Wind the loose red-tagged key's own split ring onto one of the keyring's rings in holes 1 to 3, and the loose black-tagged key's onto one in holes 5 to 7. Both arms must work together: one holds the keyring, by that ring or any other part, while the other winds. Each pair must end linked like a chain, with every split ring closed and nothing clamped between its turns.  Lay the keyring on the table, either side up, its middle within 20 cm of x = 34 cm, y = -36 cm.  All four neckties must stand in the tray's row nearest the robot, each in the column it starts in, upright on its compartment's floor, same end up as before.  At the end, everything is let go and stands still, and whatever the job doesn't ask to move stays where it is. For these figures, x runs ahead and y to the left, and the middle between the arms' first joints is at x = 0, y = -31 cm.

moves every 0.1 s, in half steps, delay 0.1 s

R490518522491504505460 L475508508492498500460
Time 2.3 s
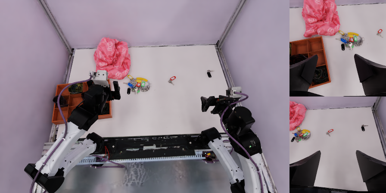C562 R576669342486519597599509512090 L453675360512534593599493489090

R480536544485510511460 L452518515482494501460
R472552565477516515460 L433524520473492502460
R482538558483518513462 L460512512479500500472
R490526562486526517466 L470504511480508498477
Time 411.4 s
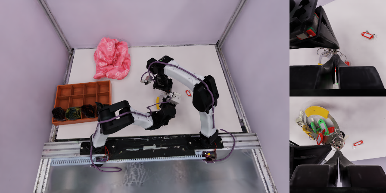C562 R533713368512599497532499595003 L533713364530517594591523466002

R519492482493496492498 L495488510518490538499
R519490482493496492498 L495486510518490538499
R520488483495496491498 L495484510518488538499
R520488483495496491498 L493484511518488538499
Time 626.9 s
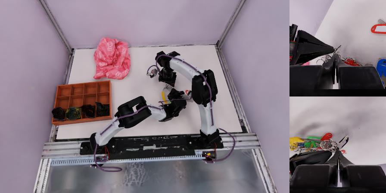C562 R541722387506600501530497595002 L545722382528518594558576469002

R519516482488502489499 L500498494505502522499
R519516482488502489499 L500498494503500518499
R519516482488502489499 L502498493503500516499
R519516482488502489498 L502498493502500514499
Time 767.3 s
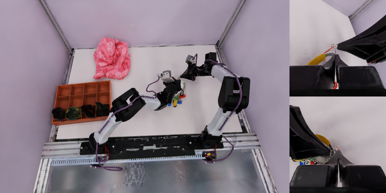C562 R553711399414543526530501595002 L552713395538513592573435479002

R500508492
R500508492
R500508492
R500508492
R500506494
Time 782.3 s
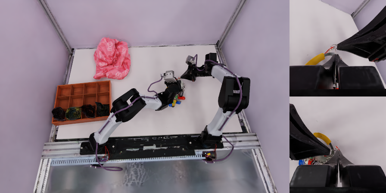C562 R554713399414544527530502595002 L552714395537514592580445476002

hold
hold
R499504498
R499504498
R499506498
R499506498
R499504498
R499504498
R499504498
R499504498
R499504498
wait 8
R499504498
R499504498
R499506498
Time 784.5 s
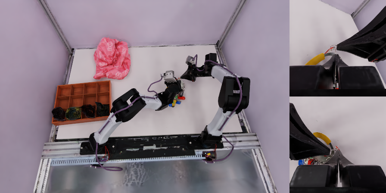C562 R554713399414544527530501595002 L552714395537514592580445476002

R499504498
R499504498
R499504498
R499504498
R499504498
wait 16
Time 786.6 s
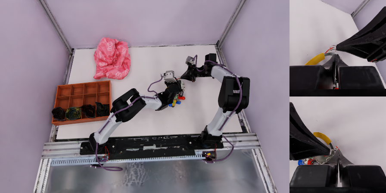C562 R554714399414544527530501595002 L552714395537514592580445476002

hold
hold
hold
hold
R499500498
hold
hold
hold
hold
hold
hold
hold
R500498500
R500496500
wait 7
R500496500
R502494499
R502492499
R502490499
R502490499
R502490499
R502490499
R502490499
R502490499
R502492499
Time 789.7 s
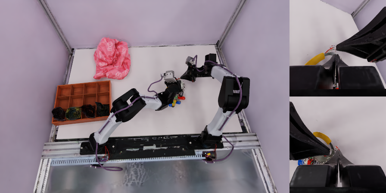C562 R554714399414544527530501595002 L552714395537514592580445476002

R502492499
R500494500
R500494500
R500494500
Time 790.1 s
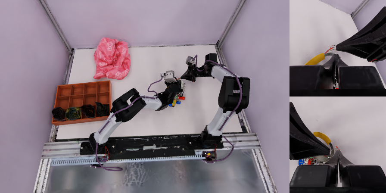C562 R554714399414545526530502595002 L553714395537514592579444476002

R500494500
R500496500
hold
hold
hold
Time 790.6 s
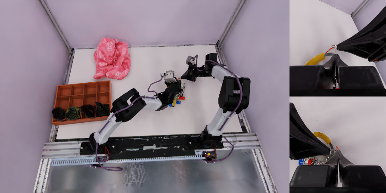C562 R554713399415544527530501595002 L553714395538513592579444476002

hold
R497500497
R496500493
R495500491
R495502489
R494506487
R494510487
R495514489
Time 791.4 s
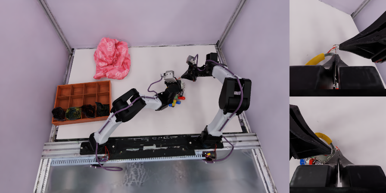C562 R554711398415544527531500595002 L552714395537513592580444476002

R495516489
R495518491
R493518492
R493518492
R493518492
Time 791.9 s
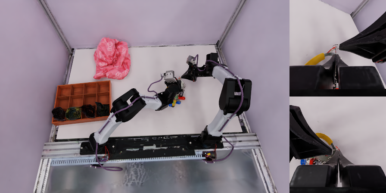C562 R554711398415544528531499595002 L553714395538514592579444476002

R496518493
R496514493
R496512495 L500496500
R496510495 L501494502
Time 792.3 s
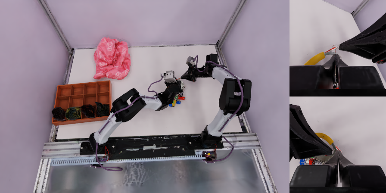C562 R554712398414544528530499595002 L552715394538515591580445476002

R496508495 L501494502
R496508495 L501494502
R498508494 L501494502
R498508494 L501494502
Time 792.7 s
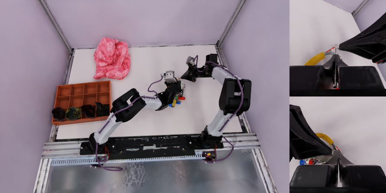C562 R554712398414544528530499595002 L552715395537515592580445476002

R498508494 L501494502
R498508494 L501494502
R498508494 L501494502
R498508494 L501494502
R498508494 L501494502
R499508496 L500494500
R503510495 L501494502503498503499
R505510494 L501494502504500507499
R508512493 L502492501505500511499
R510512493 L502492501507500515499
R510510493 L502492501506498513499
R510508493 L503490503505498509499
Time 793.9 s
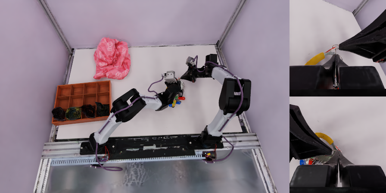C562 R554712397414544527530500595002 L552715394537515591583450475002

R511506495 L503488503504498505499
R509506495 L504488505
R509506495 L504488505
R510506497 L504488505
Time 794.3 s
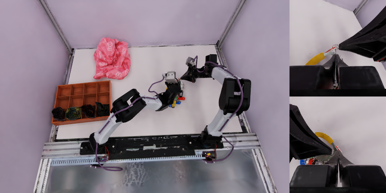C562 R554713397414544527530500595002 L552716394537516592584451474002

R510504497 L502486508
R508502498 L502486508
R504502499 L500486508
L499488509
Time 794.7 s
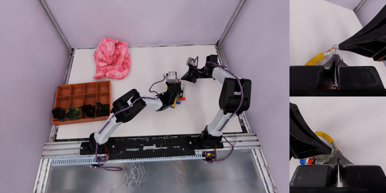C562 R555713397414544527530500595002 L553715393537517591585453474002

L499488509503496495499
L498488507503496495499
L498488507503498495499
L498488507503498495499
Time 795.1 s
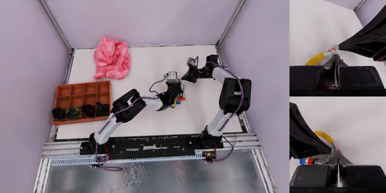C562 R555713397414544527530500595002 L553715393537517591585454474002

L498488507503498495499
R503502497 L498490507504498501499
R506502498 L500490506506498505499
R505502496 L500490506507498508499
R507504496 L500490506508498512499
R507506496 L499492504505498511499
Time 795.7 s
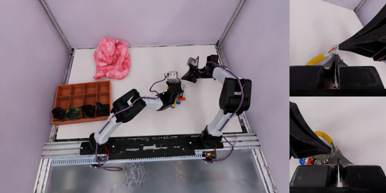C562 R555712397413542527529499596002 L553715394537517592586457473002

R507508496495504497499 L497494505504498507499
R507508496494504495499 L497496505
R505510494494504495499 L497496505
R505510494494504495499 L497496505
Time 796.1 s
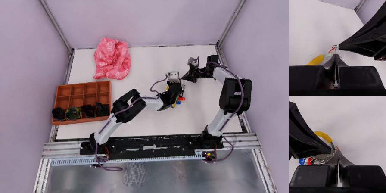C562 R555712397413541527529499596002 L553714394536517592587460473002

R505510494494504495499 L497496505
R505510494494504495499 L497496505
R505510494494504495499 L497496505
R506510494494504495499 L499498502
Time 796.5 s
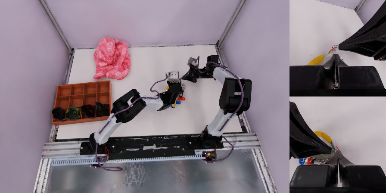C562 R555712397413541527529498596002 L553714394536517592588460472002

R506510494494504495499 L499498502
R506510494494504495499 L499498502
R506510494494504495499 L499498502
R506510494494504495499
R506510494494504495499
R506512494494504495499
R508512493494504495499 L499498502503498503499
R508512493494504495499 L501498502504498507499
R510512493494504494499 L501498502505498511499
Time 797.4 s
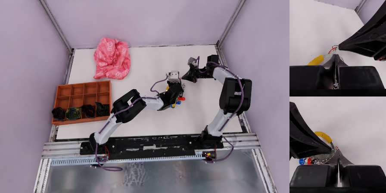C562 R555712397413541527529498596002 L553714394536516592588462473002

R512512492494504494499 L499500502507500515499
R510514493492504494499 L499500502504500511499
R510514493492504494499 L499500502502500508499
R510514491492504494499
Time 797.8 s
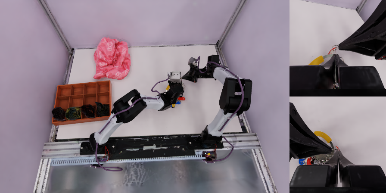C562 R555712397412540527529498596002 L554714394535516592590467472002

R510514491491504492499
R510516491489504493499
R510516491489506493499
R510516491489506493499
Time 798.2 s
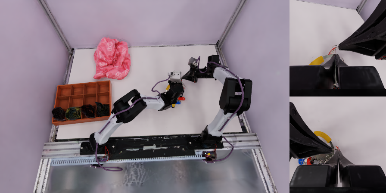C562 R555712397412540527528497596002 L554714394535516592590468472002

R510516491489506493499
R510516491489506493499
R510516491489506493499
R510516491489506493499
R510516491489506493499
R510516491489506493499
R512516490489506493499 L498502501502500506499
R514516490489506493499 L500502500503500510499
R515518489489506493499 L500502500504500513499
R515518489489506493499 L500502500505498515499
R515518489489504493499 L498502501502498514499
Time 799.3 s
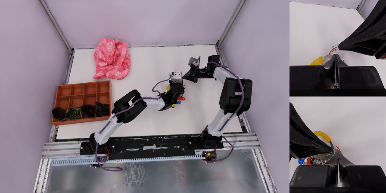C562 R556711397412539527529497596002 L554713394534515593592472471002

R513520488489504493499 L496504499501498510499
R511520488489504493499 L496504499500500506499
R512520490487506491499 L494504502
R512520490487506491499 L494504502
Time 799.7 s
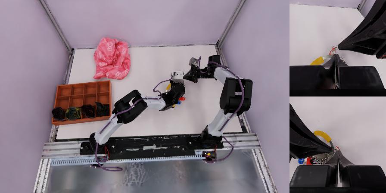C562 R556711397412539527528496596002 L554713394534516593592475471002

R512520490487506491499 L494504502
R512520490487506491499 L494504502
R512520490487506491499 L494504502
R512520490487506491499 L494504502
R512520490487506491499 L494504502
R512520490487506491499 L494506502
R512520490487506491499 L494504502
R512520490487506491499 L494506502
R512520490487506491499 L496506501500500506499
R514520490487506491499 L496504501502500512499
R515522489487506491499 L496504501503498516499
R517522488487506491499 L496504501504498520499
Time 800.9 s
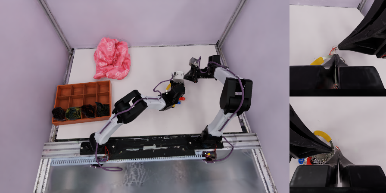C562 R556711397412539527528496596002 L554713394534516593593479470002

R517522488487506491499 L496504501505498515499
R515522489487506491499 L494506502503498510499
R514522490487506491499 L492506502502498506499
R514522491489506491499 L492506502
